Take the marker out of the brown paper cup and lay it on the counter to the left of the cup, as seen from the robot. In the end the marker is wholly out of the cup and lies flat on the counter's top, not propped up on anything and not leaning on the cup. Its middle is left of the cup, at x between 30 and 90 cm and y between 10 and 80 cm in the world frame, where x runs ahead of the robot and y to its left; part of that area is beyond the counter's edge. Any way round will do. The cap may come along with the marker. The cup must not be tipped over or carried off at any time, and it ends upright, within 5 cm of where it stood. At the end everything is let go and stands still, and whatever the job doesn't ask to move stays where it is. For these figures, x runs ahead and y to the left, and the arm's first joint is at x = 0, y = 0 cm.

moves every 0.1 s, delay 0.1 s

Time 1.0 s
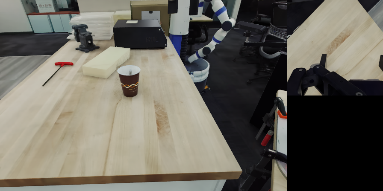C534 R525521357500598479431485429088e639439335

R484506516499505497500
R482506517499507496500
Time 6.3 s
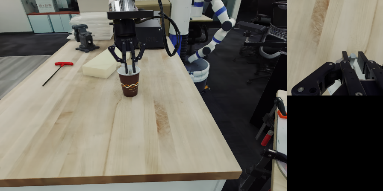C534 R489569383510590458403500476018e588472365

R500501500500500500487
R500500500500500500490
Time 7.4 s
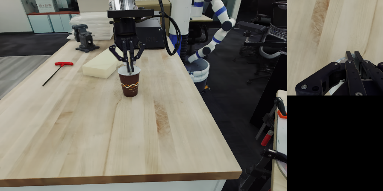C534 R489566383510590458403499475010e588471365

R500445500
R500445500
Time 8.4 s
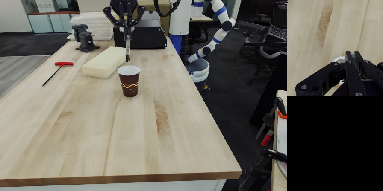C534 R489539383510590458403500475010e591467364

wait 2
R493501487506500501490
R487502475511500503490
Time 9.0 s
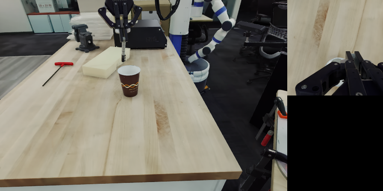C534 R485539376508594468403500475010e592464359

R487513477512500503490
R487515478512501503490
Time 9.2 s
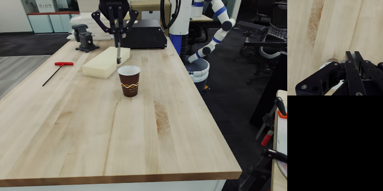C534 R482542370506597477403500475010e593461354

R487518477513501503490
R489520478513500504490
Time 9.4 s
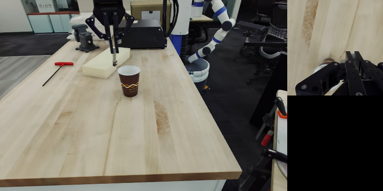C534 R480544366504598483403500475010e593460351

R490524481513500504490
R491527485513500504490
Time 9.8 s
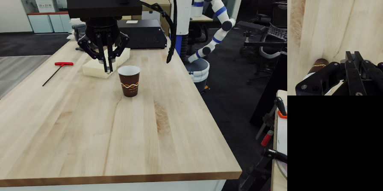C534 R475555357499600504403500475010e592460343

R493530491513501503490
R494532492513501504490
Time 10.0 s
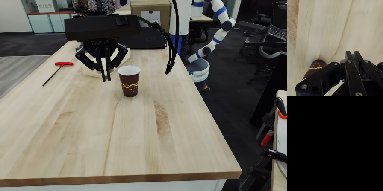C534 R473561354497599513403500475010e591461341

R495533493513500504490
R496532497513500504490
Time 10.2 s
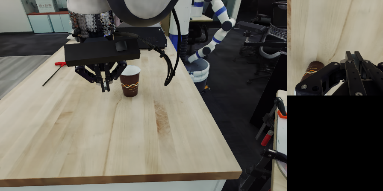C534 R472568352495597522403500475010e589463338

R496531498513500504490
R496533497513500504490
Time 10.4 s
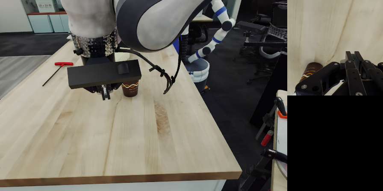C534 R472575351492595531403500475010e587465335

R498530499512500503490
R498527500510500503490
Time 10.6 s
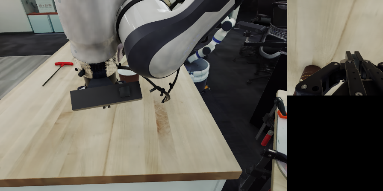C534 R471581350490592539403500475010e585468332

R497518501508500503490
R498514501505500502490
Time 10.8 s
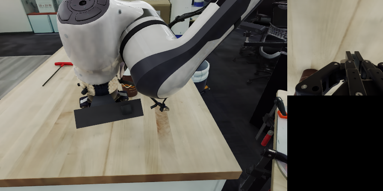C534 R471587350489589545403500475010e583470329

R499512501
R498511501501500501490
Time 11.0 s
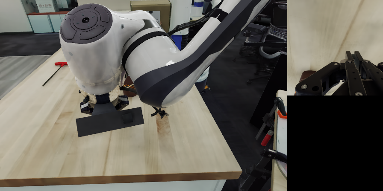C534 R471589350488587547403500475010e581472327

R498509502
R499508500502500500490
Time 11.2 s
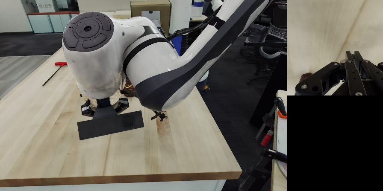C534 R471592350488587548403500475010e581473327

R499507500
R498507500
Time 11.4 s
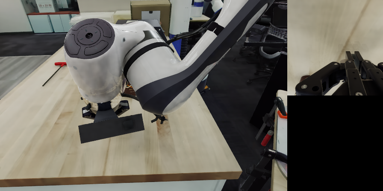C534 R471593350488587549403501475010e580474327

R499507501501501501490
R499505501
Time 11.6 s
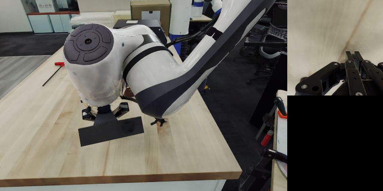C534 R471595350488586549403501475010e579475326

R499502500
hold
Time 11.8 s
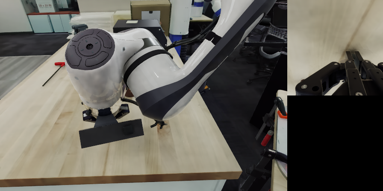C534 R471596350488586549403500475010e579475326

hold
hold
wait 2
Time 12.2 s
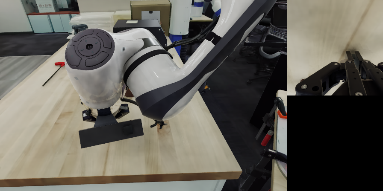C534 R471596350488586550403500475010e579476326

R499500500500500500525
R500500500500500500525
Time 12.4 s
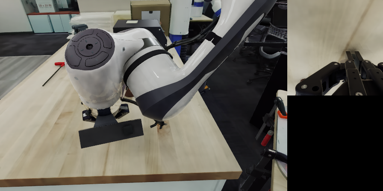C534 R471596350487586550403500475010e579476326

R500500500500500500525
R500500500500500500516
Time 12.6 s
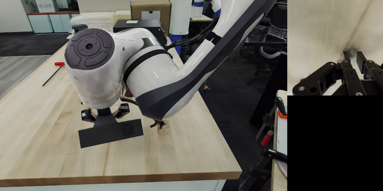C534 R471595350487586550403500475024e579476326

R501491498500500500516
R501481496500500500508
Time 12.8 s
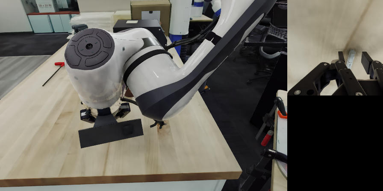C534 R471595350487586550403500475037e579475326

R503464493500500500515
R505455491500500499508
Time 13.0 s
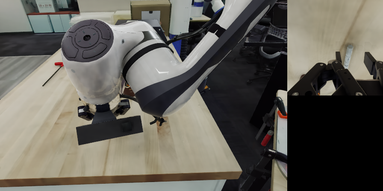C534 R470590349487586550403499475045e581473326

R505457491500500499507
R504464491
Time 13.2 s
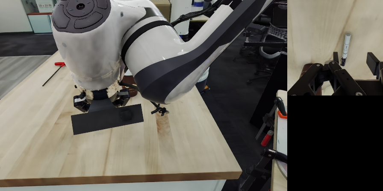C534 R471580348487585550403500475053e584468326

R502483495
R502495499
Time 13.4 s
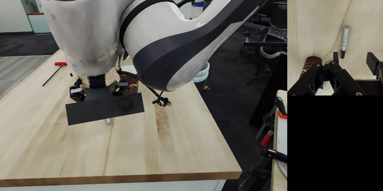C534 R471574346487585550403500475053e587466325

R501503501
hold
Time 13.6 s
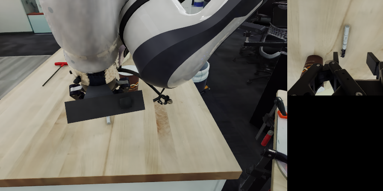C534 R472573346487586550403500475053e587465325

hold
hold
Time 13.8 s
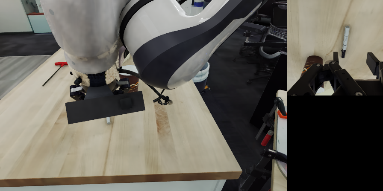C534 R472574346487586550403500475053e587465325

hold
hold
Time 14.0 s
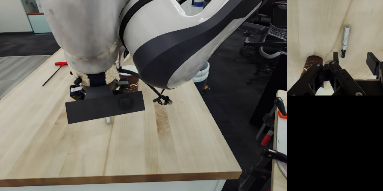C534 R472574346487586550403500475053e587465325

hold
hold
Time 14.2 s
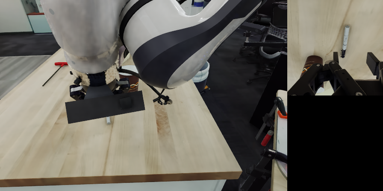C534 R472574346487586550403500475053e587465325

hold
hold
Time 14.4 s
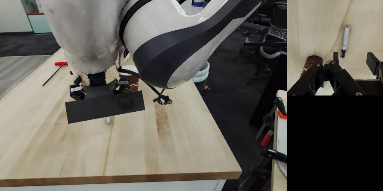C534 R472574346487586550403500475053e587465326

hold
hold
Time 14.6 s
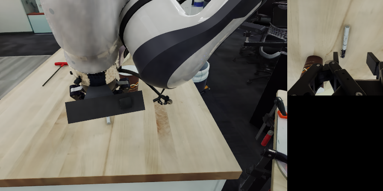C534 R472574346487586550403500475053e587465326

hold
hold
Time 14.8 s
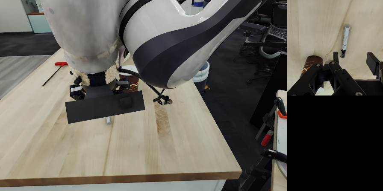C534 R472574346487586550403500475053e587465326

done
